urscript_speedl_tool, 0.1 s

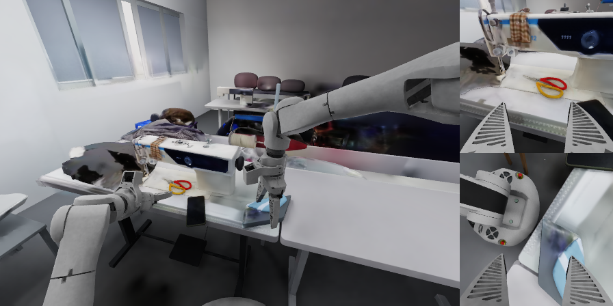R 132 504 499, -2 100 -2, -25 1 97, 119. L -304 498 595, 3 53 85, 100 0 -4, 119. Base. Camera 581, 0 46 89, 100 0 0

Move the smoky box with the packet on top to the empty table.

speedl(in_tool([-0.028, 0.017, -0.029, -0.05, -0.07, -0.02]), a=5) # right
rq_move(3) # right
speedl(in_tool([0.000, 0.000, 0.000, 0.00, 0.00, 0.00]), a=5) # left
rq_move(1) # left
set_base([0.000, 0.000, 0.00])
